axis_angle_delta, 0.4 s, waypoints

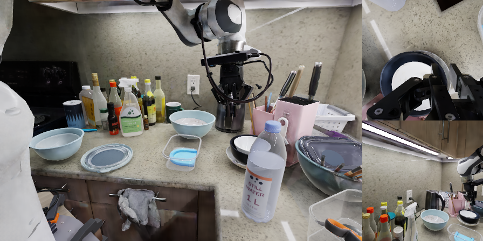R 563 -150 204, -18 -17 -97, -5 99 -16, 20. Camera -10 -354 400, 76 54 -36, 58 -81 0

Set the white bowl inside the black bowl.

position: -0.2 0.5 -0.1; rotation: 0.68 -0.70 0.21 2.5; gripper: 2.0
